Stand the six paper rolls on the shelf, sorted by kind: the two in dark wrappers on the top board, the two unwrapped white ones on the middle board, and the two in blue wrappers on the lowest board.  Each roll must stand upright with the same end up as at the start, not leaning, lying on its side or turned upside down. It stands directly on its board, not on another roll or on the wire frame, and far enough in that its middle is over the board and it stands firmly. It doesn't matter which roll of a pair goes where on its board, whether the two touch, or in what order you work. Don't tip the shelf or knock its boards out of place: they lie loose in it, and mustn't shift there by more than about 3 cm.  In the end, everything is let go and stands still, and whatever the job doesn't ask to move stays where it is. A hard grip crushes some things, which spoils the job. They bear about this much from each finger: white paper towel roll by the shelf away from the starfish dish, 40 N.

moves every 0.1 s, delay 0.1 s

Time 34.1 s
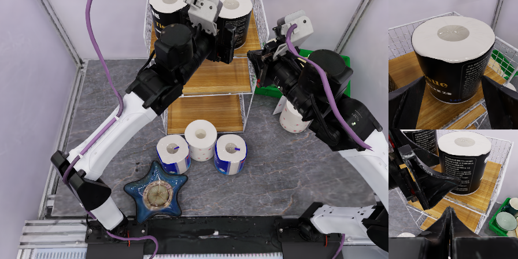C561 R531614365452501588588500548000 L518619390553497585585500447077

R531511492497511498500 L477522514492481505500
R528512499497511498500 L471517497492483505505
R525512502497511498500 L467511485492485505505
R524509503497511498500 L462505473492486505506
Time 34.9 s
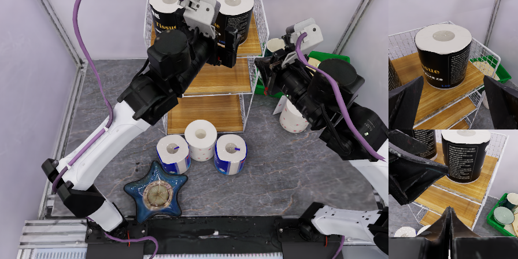C561 R535615361454503589589499546000 L516610378551492585586497448083

R518502503499508500500 L472538508488484511500
R512502503499506500500 L475541511488484512500
R506502504499504500500 L475539511488484511500
R501502503 L476537511489485511500
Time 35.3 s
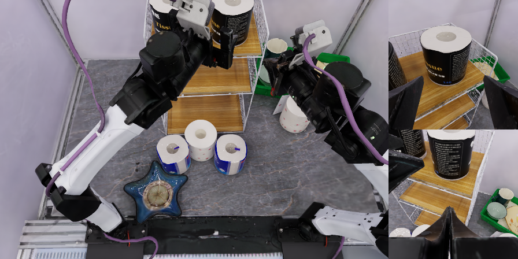C561 R539615361460503592592500540000 L514608376550492586586497449083

R499501502 L476537511489485510500
R498501501 L477534510490486510500
R498501501 L479528509492487508500
R498501501 L480518507494489506500
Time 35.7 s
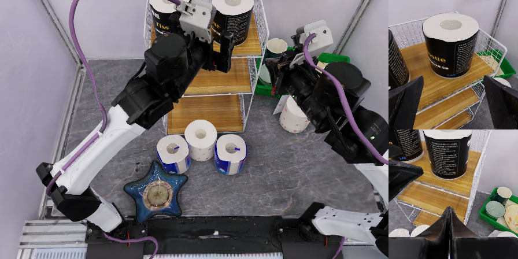C561 R540616361462504592592500539000 L513614377547499588588499453083

R498501501 L483511505496491504500
R498500501 L487506504498493503500
R498500500 L491501502499496501500
L495498501
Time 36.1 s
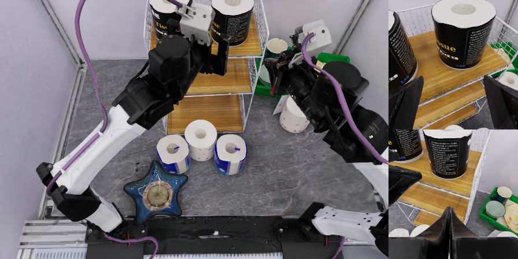C561 R540616362462504592592500538000 L509619378540505591592501460083

R499498499 L498496500
L500495499
L500495499
L500495499
L500496499
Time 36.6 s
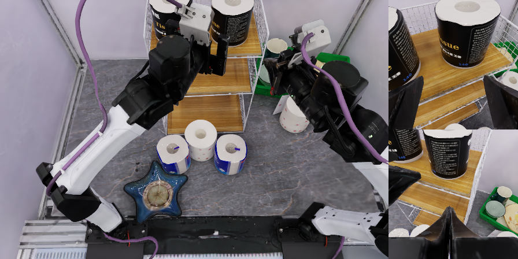C561 R540616362462504592592500538000 L508619378539506592592501461083

L501496499
L501497500
L502498500
L502498500
L501498500
L501498500
L501498500
L501498500
L501498500
L501498500
L501498500
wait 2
